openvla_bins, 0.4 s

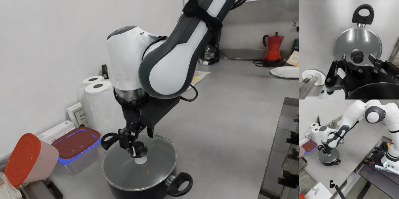R -22 144 550, 12 87 47, -60 44 -67, 87. Camera 529, -13 -88 -45

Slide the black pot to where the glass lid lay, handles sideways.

159 139 98 127 135 131 255
